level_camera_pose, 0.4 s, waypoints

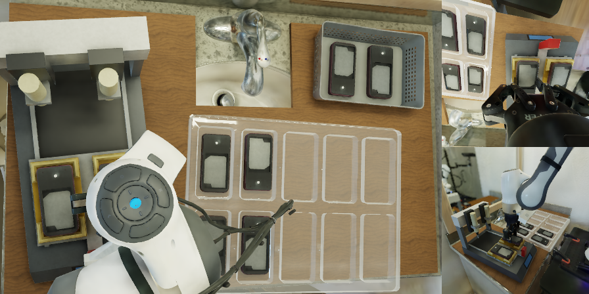R 15 763 -28, -2 100 -2, -99 -2 -14, 54. Camera 868, 23 97 7, 97 -23 0
R504691243498600498401498486054

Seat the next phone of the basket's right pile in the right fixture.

R503690244500600499401500488014
